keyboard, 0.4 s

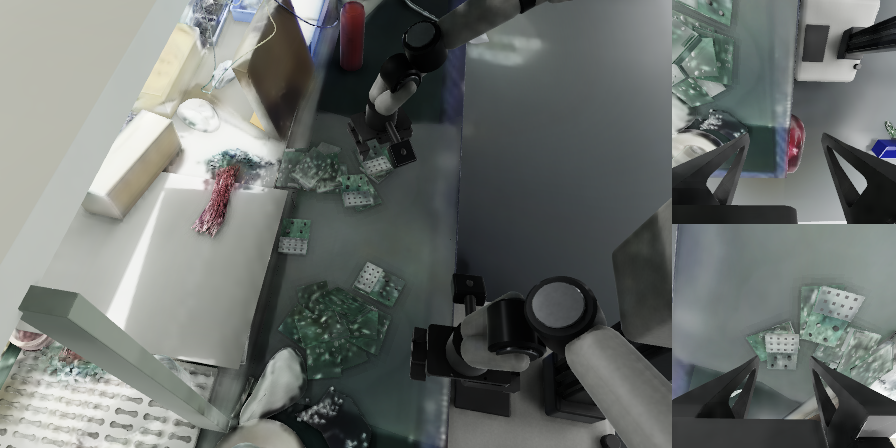R 86 752 617, 1 100 0, -92 1 -38, 63. L 170 682 160, 3 100 -2, 99 -3 -14, 89. Camera 821, 0 86 51, 100 0 0

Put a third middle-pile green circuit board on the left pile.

R> d1 w3 z2 L> x1
